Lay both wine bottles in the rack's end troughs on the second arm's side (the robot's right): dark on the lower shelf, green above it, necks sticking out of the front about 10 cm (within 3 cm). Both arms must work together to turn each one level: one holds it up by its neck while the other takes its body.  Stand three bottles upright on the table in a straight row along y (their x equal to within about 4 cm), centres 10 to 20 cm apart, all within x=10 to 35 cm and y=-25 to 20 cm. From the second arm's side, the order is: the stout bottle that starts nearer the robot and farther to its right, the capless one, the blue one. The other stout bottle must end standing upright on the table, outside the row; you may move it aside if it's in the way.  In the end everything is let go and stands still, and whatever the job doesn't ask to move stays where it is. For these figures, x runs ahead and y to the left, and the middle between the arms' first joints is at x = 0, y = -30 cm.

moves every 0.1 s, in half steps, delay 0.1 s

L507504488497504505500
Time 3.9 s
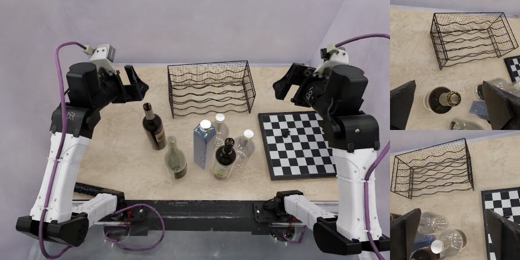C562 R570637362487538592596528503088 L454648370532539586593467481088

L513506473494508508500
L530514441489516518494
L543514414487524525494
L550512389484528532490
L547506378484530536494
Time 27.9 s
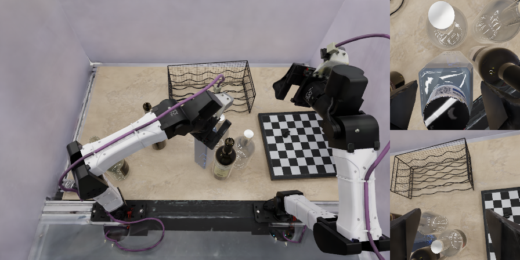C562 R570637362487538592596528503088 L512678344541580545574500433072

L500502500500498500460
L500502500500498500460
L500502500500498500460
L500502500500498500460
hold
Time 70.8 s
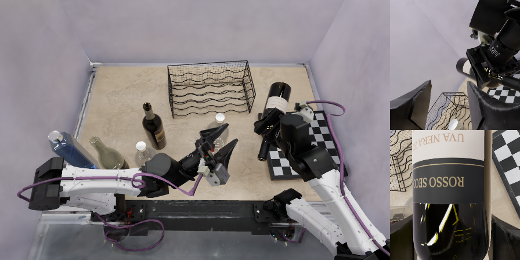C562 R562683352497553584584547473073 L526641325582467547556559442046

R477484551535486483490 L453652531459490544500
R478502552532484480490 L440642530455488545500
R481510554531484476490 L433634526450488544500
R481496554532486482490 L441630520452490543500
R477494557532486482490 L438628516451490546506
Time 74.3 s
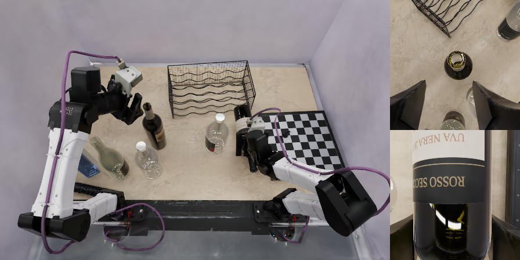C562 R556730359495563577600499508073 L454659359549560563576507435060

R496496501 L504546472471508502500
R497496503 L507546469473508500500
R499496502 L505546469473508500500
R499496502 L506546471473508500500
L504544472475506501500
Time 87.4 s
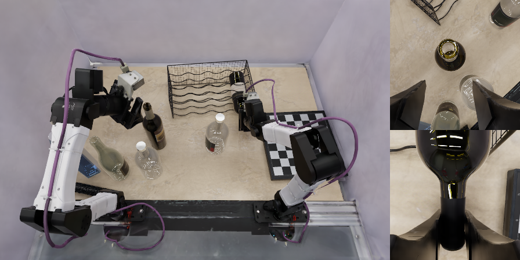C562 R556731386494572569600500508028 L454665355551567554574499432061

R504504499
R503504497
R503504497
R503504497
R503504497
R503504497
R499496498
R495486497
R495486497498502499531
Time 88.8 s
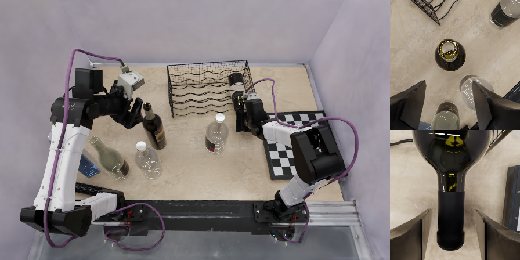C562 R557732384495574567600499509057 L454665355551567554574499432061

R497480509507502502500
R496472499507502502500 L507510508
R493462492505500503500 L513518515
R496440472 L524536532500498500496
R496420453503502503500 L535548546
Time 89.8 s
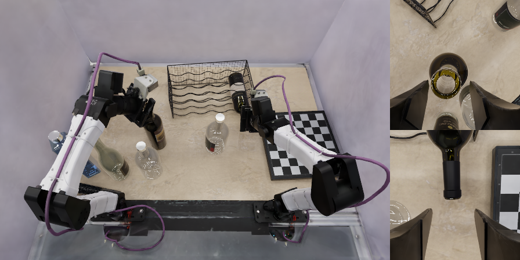C562 R558713371496576565600505500057 L462678363550570551573498431053

R512486350446526520506 L509498522507494496500
R509484347444526523507 L506494515505496496500
R508480345443528525500 L505496509
R508480345443528525505 L504498507
R510480343441530526500 L504500505
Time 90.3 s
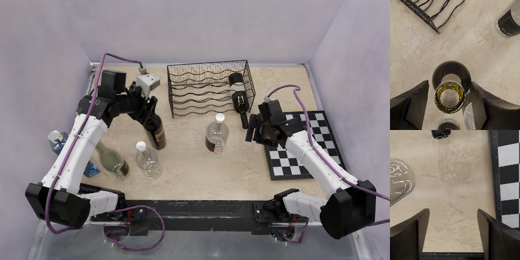C562 R560707348495589544597515482066 L462677365550568554573499432053

R510478343441530526505 L504500505
R510476343441530526500
R505478357445526525500
R503480370451524523500
R498488402460516518500
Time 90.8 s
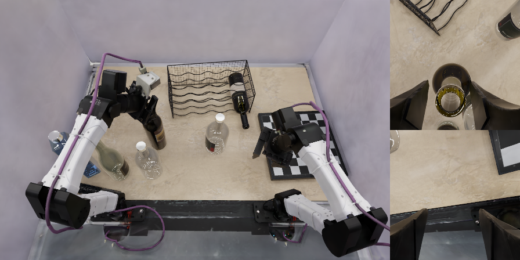C562 R563702326489597522590519461070 L463677366550567554574499433053

R495492428470510513500
R493496454478504511500
R491498469486502508500
R491498478490502507500
R492498481492502507500
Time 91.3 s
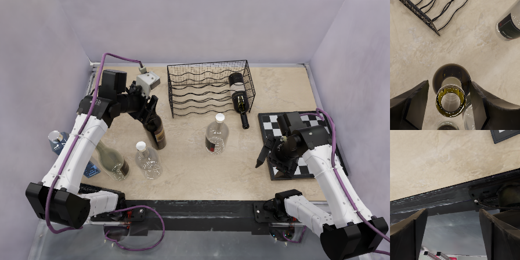C562 R564701320487598513588518455070 L463677366550567554574499433053

R493498483492502507500
R493498483492500507500
R494498487493500504500
R497500490
R498500494
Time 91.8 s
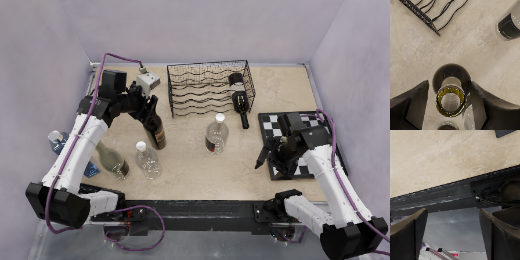C562 R563701318484598510587519454070 L463677366550567554574499433053

hold
hold
hold
hold
L499500498500500500460
L499500498500500500460
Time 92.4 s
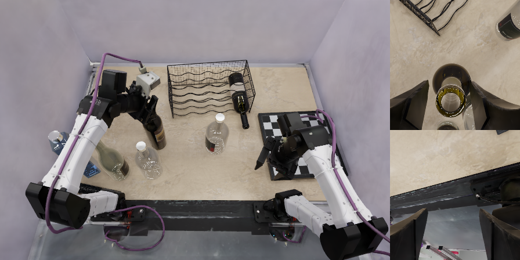C562 R563700318484598510587519454070 L463677366550567554574499433042

L499500498500500500460
L499500498500500500474
L499500498500500500473
L499500498500500500473
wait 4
L502474508508500498490
L506448515515500495490
L511418517519502494490
L516390520525502493490
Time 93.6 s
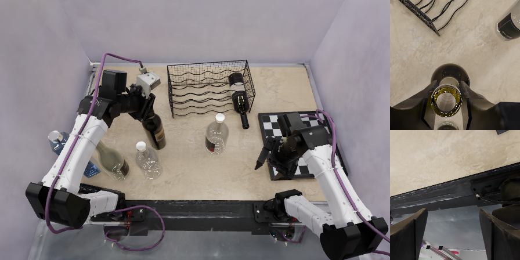C562 R563700318484598510587519454070 L463677366550568554574499433028

L517380522526504490490
L541376513530508489490
L562386498528510488490
L561408494524510489490
L568422484519510486490
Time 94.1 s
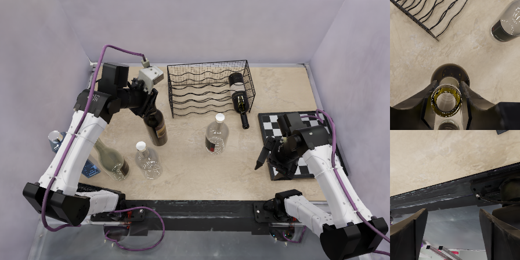C562 R563700318484598510587519454070 L470668363553566553570501428028

L566430483519506486490
L577428479521508485490
L567426486522506483490
L563422481522506481490
L560420478523504481490
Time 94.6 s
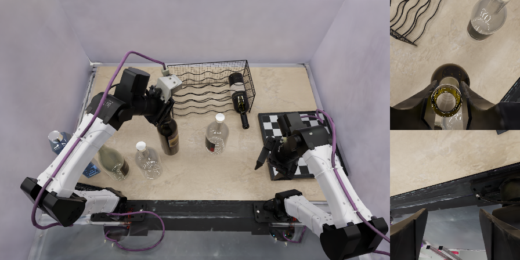C562 R563700318484598510587519454070 L481669355557568545563499422028

L569420467523506481490
L560418472523506479490
R494498500499502502500 L557416466522504475490
R487496500495502504500 L552414464522502475490
R481494499493504504500 L557414454522504475490
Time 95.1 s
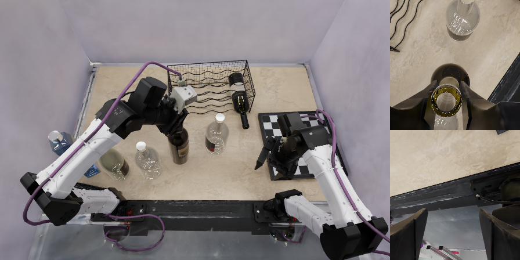C562 R563700318484598510586519453070 L491668345559569541557500418028

R484492501493504504500 L551418462519504473490
R469488501490504507505 L550422458517504474490
R458482498484506509505 L548424457515502475490
R447478497479508513500 L551426447515504475490
R455482497483508511500 L546426457513504473490
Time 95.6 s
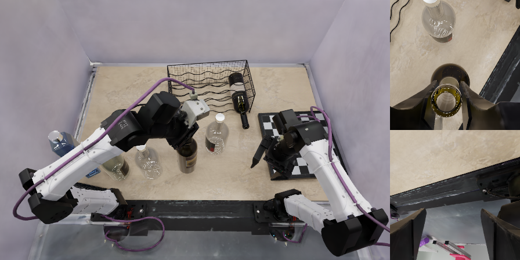C562 R558699318481598503585518450074 L500667332563568536549501413028

R453480495481512512500 L539434455510502476490
R447478491479512513500 L536440452508502479490
R437472492475512516500 L537446441509504481490
R448478493477512513500 L536444452506504479490
R439476491471514515506 L536452452505502482490
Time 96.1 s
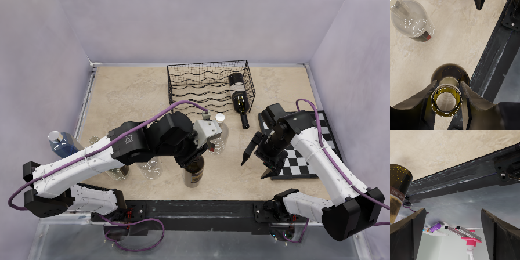C562 R549696319475596491580516443074 L505668317565570528539500408028

R428468488467516516506 L534460452504502484490
R430468488469514515500 L533460463506500486490
R421466488464516519500 L529464472504498486490
R419464487460518520500 L526466488502494487490
R430466488466516518500 L522460504504492486490
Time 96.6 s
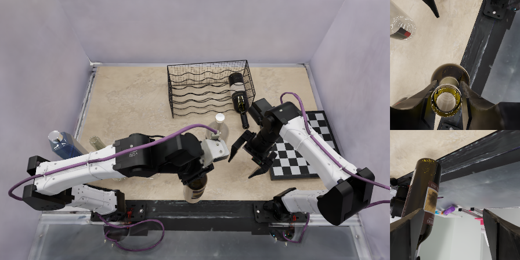C562 R537692319466591477574511434080 L507670307564573523534500406028

R427466486466516518505 L519456509506492484490
R433466486470516517505 L522450512507494481490
R435466490470514517500 L522446512506494477490
R441472492475512516500 L524444512506494477490
R448474495477510515500 L524444512506494477490
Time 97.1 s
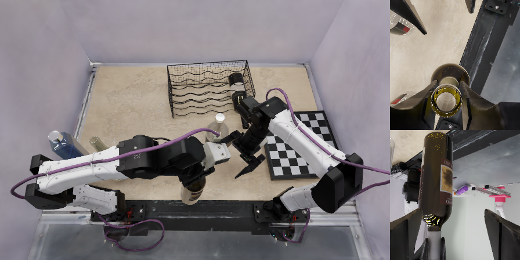C562 R526688317457583465567504426084 L507672307561575524535501406028

R457476494481508514500 L524444510506496477490
R461476495485506513500 L521452508504496480490
R465480496487506512500 L518468505504498484490
R467480495488504510500 L511484503502500491490
R467480495489504512500 L504492501
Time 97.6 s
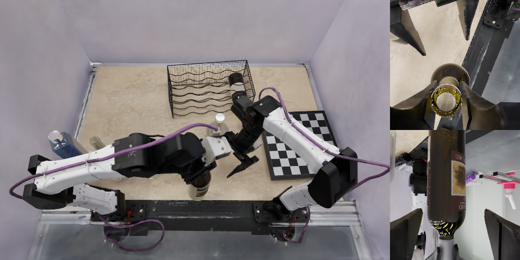C562 R521686317452579461564500423084 L510666309567569527538500407028

R474482495490502509500 L500496500
R475484495490502509500
R478484496490502509500
R480486496492500509500
R484488494494500508500
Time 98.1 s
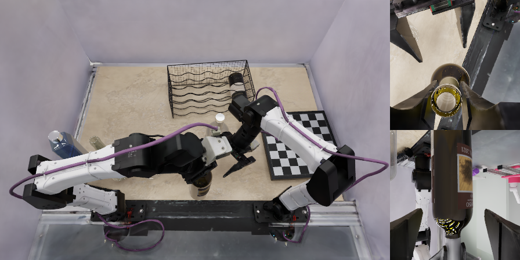C562 R518685317450576459562498422084 L510666309567569528538500407028

R486488494496498507500
R488488493498498507500
R488488493498498507500
R490490495497498505500
R493494498
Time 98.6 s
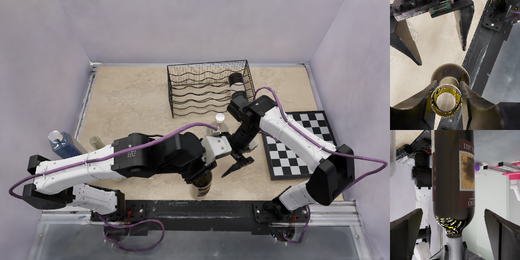C562 R517684317448574458563499422084 L510665308568568527537500407028

R498496501
hold
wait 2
R496504493
R487506485500500500500
R472512471499500502500
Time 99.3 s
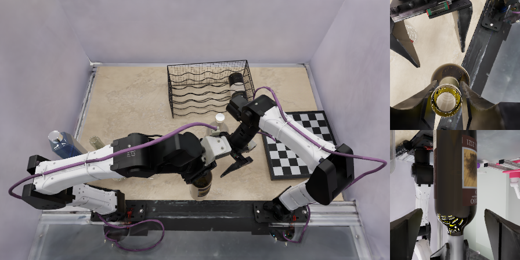C562 R515684316448574457563499422084 L510665308568568527537500407028

R458518458
R452522452
R447518455501506504500
R450514465502508506500
R453514474503510503500
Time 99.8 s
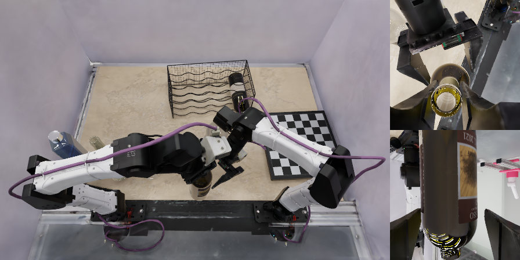C562 R508687307449573454566498424084 L510665308568568527537500407028

R464512484503508503500
R472510490502508501500
R485510498504508501500
R494510502504506501500
R501510502504506499500
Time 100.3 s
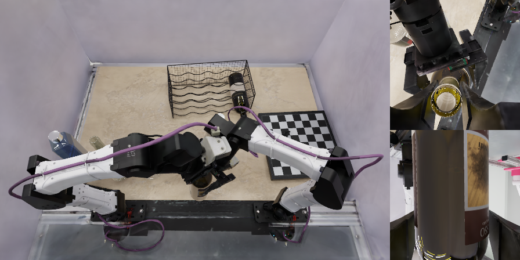C562 R501688303447572454564498423084 L510665308568568527537500407028

R503510503504504499500
R504508501
R504510501
R504508501
R504504501
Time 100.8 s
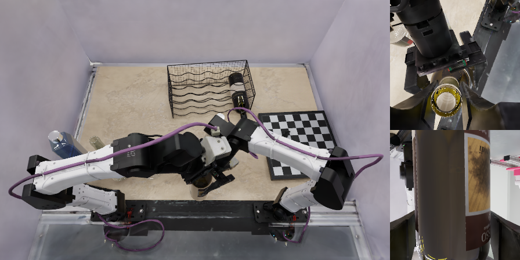C562 R501689303447572455563498422084 L510665308568568527537500407028

hold
hold
hold
hold
hold
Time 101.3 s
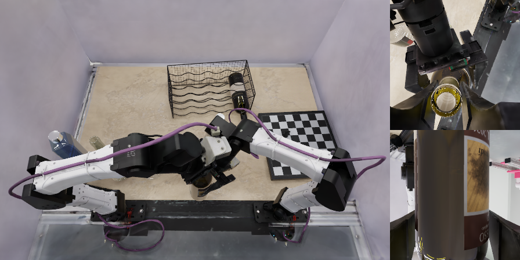C562 R501689304447573457562499422084 L510665308568568527537500407028

R500500500500500500460
R500500500500500500460
R500502500500500500460
R500502500500500500460
R500500500500500500460
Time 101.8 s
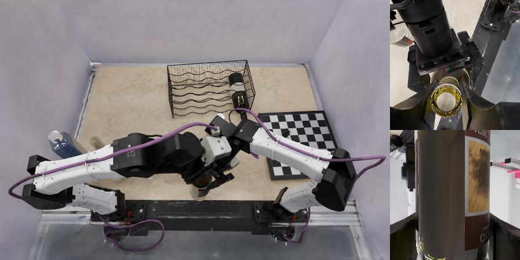C562 R501689304446573457562499422074 L510665308568568527537500407028

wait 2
R499498504506500500490 L499496502506498500490
R497494511511500501490 L497492505513500502490
R493486527524502503490 L495484510528500504490
R491478540537502504490 L492476517542500506490
R488468552545504505490 L488468522553500509490
R488462558550506506490 L485460525559502510490
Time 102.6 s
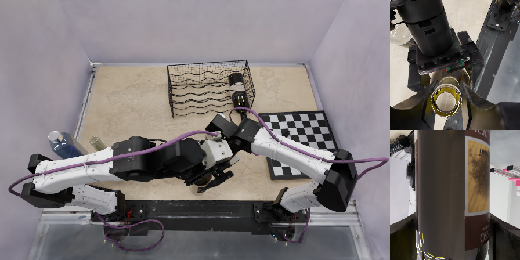C562 R501688307445577467562510422074 L509664309567565535536513408028

R485454561552506507490 L483456526562502513490
R485452561554506507490 L481456527565504514490
R481444562555506509490 L477456528568504517490
R480440565557506510490 L475458528568504519490
R480434565558506512490 L475464528569504521490
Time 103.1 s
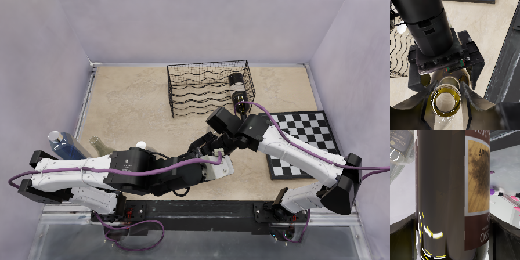C562 R499681317442581493559536427074 L508658310566554552533542415028

R480430566560504513490 L475470528572504525490
R480422566561504515490 L476474526570504525490
R478414565563504517490 L478474523571504529490
R477404563565504520490 L479476521571506529490
R475396564567504522490 L480480518570506531490
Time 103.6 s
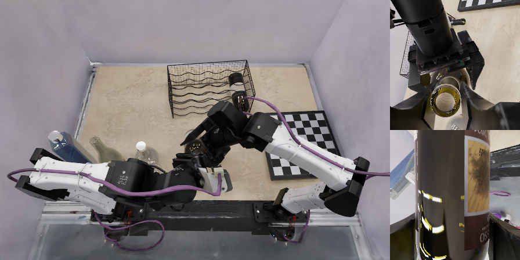C562 R497672326439577520555559441074 L507652312566538565528568432028

R475386562568506524490 L484482515570508531490
R474374560570506525490 L487482512568508534490
R475364557571506527490 L492484509568508534490
R477354555571506529490 L497488505567508534490
R480344552574506530490 L503490503567510534490
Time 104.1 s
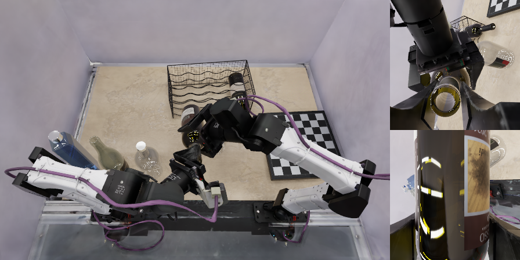C562 R495661334437564544551577462074 L505647314567518572523587456028

R483334547575508534490 L508492500567512534490
R486322544576508538490 L512494497567514534490
R489312539577510540490 L517496495567514536490
R493310533573510541490 L519500494561514536490
R496306530569510544490 L522504491556512535490
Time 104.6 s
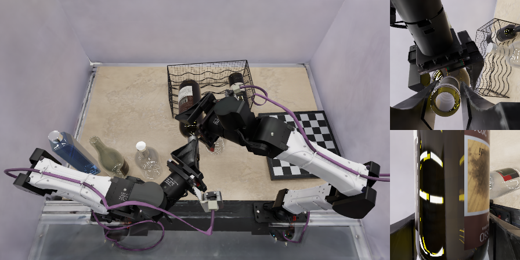C562 R493649339436544562547587487074 L503642316568498574519597485028

R501324525556508542490 L524510491545512531490
R504342522547508538490 L528514488533514528490
R506358519538508537490 L528516488523514522515
R509366516532508536490 L527514486516514518515
R510372533529508535490 L527508471512514513515
